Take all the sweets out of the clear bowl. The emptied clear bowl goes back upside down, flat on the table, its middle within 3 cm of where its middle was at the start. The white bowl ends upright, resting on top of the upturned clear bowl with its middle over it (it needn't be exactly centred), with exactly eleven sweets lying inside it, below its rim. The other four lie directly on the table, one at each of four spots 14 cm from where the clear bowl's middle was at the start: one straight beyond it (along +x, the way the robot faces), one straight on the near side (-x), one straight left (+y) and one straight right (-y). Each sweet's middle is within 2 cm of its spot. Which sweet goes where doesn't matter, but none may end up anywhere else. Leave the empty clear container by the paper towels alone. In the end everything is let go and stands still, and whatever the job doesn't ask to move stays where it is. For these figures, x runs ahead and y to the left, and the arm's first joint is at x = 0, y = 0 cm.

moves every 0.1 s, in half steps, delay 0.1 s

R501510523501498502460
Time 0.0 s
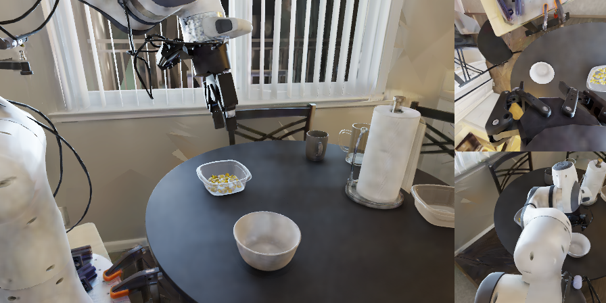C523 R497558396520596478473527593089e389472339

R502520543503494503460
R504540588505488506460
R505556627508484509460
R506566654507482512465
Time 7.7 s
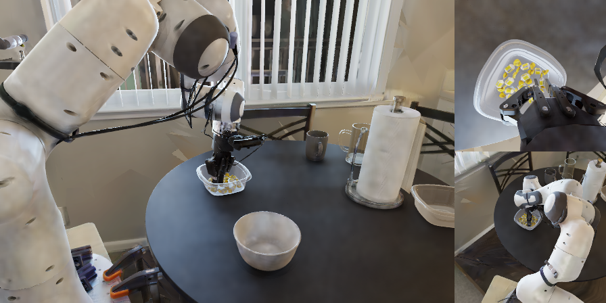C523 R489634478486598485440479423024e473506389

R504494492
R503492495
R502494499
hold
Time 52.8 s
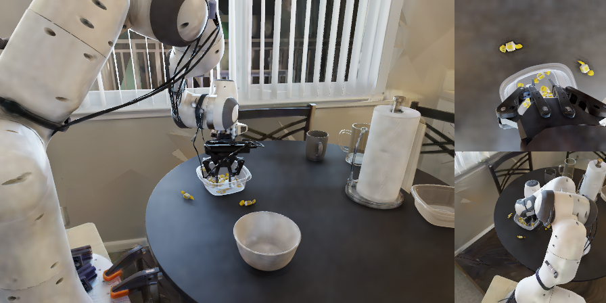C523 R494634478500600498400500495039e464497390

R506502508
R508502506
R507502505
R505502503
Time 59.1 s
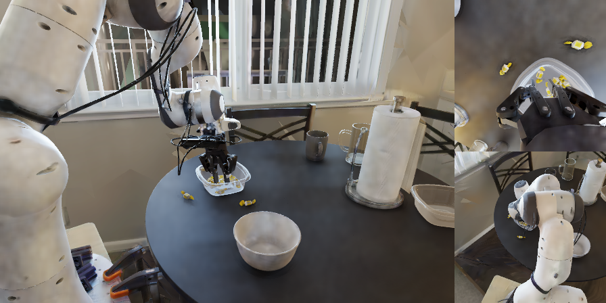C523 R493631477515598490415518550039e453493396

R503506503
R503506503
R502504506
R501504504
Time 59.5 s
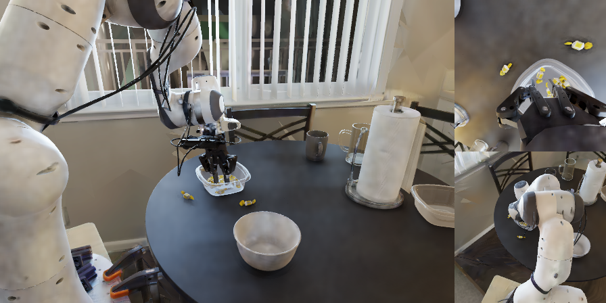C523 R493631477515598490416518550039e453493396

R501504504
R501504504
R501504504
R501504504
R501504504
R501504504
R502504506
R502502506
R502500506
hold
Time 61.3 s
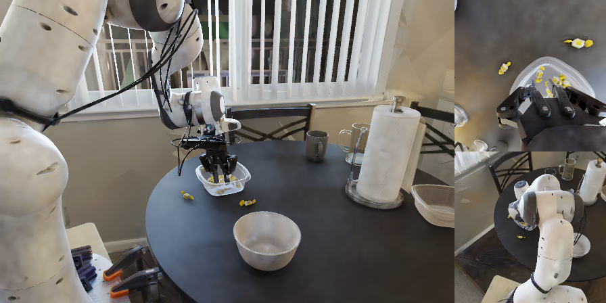C523 R494632478515598491416517551039e453494396

R500510497500500500485
R500514497500500500487
R502518499
R503518500
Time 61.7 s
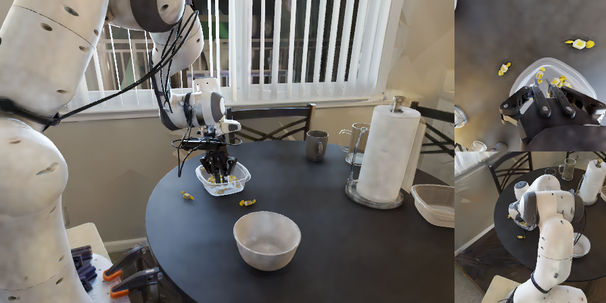C523 R493633477515598490415517550024e454494397

R504518502
R503518500
R504518499
R503518497
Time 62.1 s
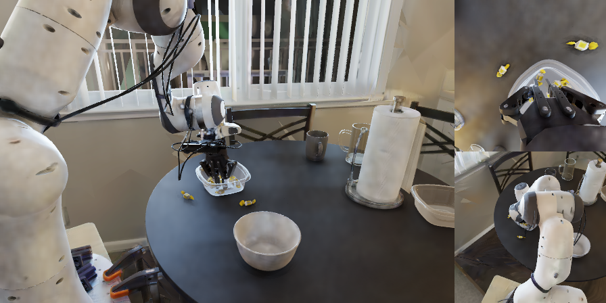C523 R493635477514598490415517550024e454495397

R504512499
R504508499
R504504499
R506500500
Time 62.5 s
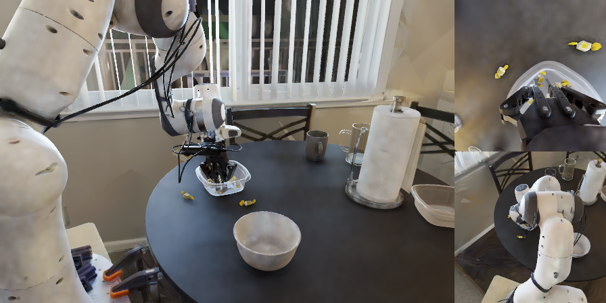C523 R493637476514599490415517549024e455496398

R506500500
R506500500
hold
hold
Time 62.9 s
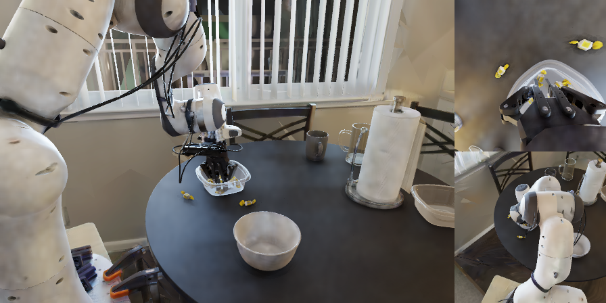C523 R494637477514599491415517550024e455496398

R496502498
R493502498
R493500498
R496500495
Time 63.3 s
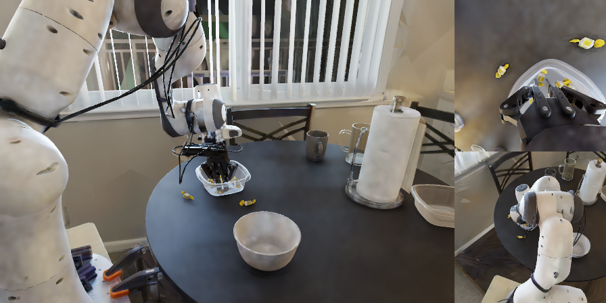C523 R494637477515599491416517551024e455496398

R499498496
R502498496
R502496499
R502496499
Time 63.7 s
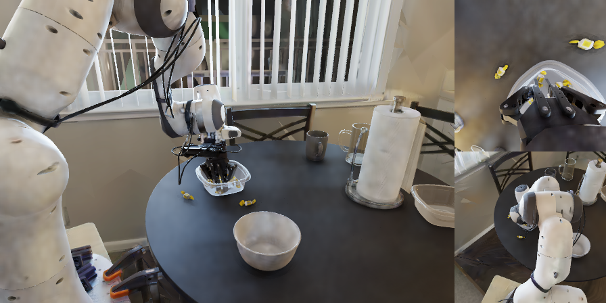C523 R494638477515598491416517551024e454496398

R500496500
R500496500
R500496500
R500496500
R500496500
R500496500
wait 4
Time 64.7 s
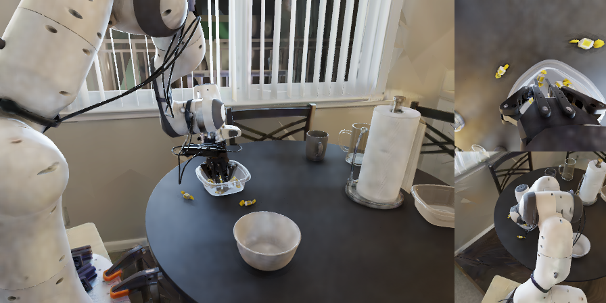C523 R494637477515598491416517551024e454496398

hold
R498500494
R495500491
R496500493
R498500494
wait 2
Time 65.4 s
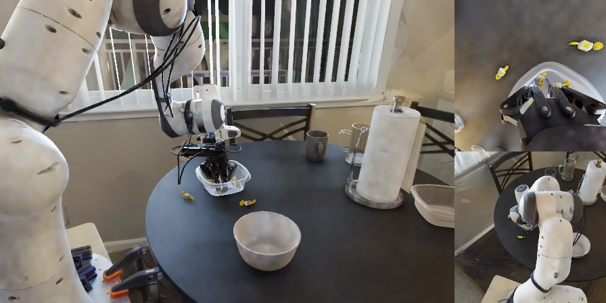C523 R493637476515598491416517551024e454496398

hold
hold
R500498500500500500476
R500498500500500500476
R500498500500500500479
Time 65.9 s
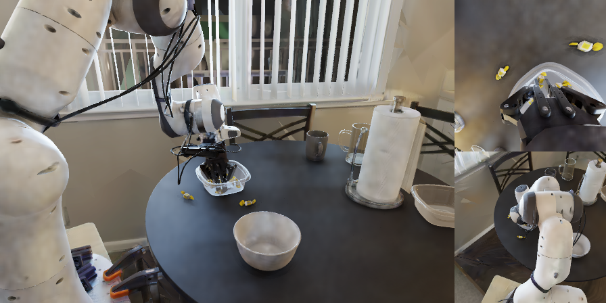C523 R493637476515598491416518551018e454496398

R500498500500500500486
R496476501500500500486
R493452504500500500486
R488404510500494503490
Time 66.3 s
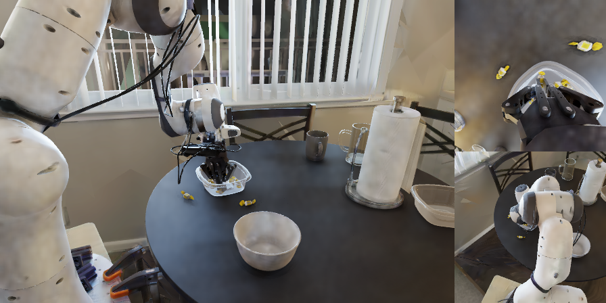C523 R494636476515598491416518551014e454495397

R483366514498490504490
R501366526498460510490
R521384537497432515490
R533424540498422520490
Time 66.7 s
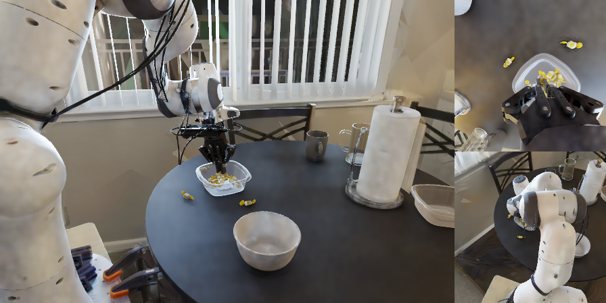C523 R493620480516599494410517541014e451489392

R540460542497426521490
R535488539498442520490
R522502539497454518490
R508510535497472515490
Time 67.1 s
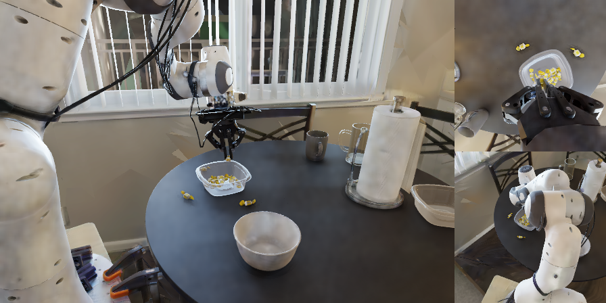C523 R500610483512599498401512507014e453487387

R500512531497484513490
R495510528499492511490
R494508524498496510490
R495508519498498510490
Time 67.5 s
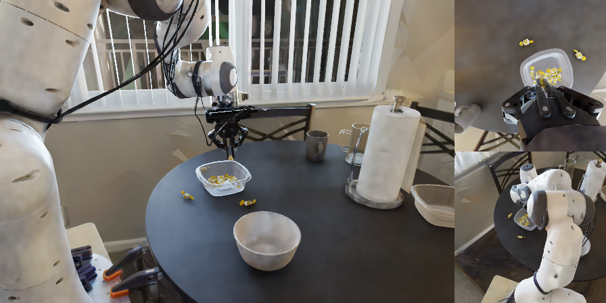C523 R501611485510599499401510498014e455489388

R497506518499500508490
R500506518501500507490
R502504514
R502502509
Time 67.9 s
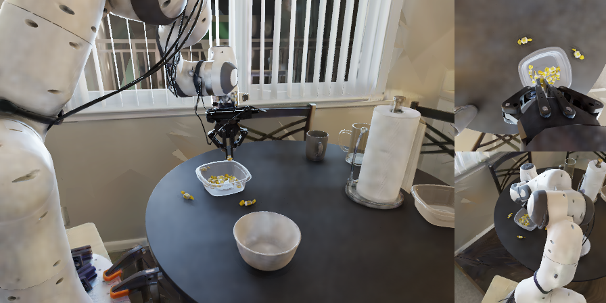C523 R500611486507600498400507498014e456490389

R501500504
hold
R499496498
R499496496
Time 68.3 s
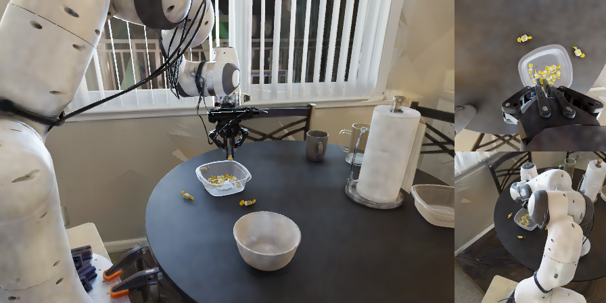C523 R500612488506600499400506498014e457491390

R499498496
R499498496
R499498496
R499498496
R499498496
R499498496
R499498496
R499498496
R499498496
R499498496
R499498496
R499498496
R515500511500498497490
R530502530500494494490
R561508564502488490490
R592514597503482485490
R613536619501478483490
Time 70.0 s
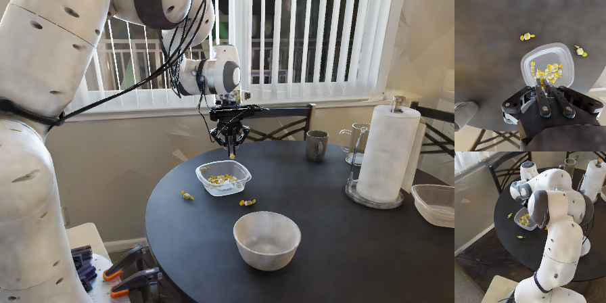C523 R503610490508600500400508495014e458493391

R619560630501478483490
R601598608501482489490
R582628582501488492490
R560636556498492494490
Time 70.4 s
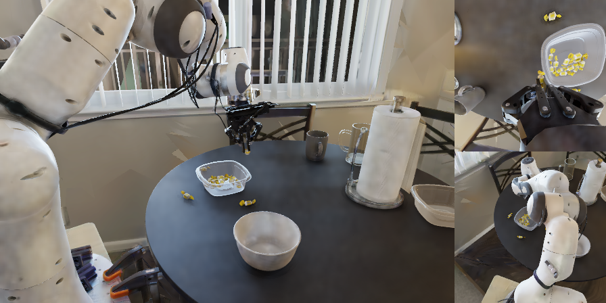C523 R516614503515599503402515487014e463504399

R549630543498496494490
R539602538500496494490
R532576535502496493490
R530554532504496492490
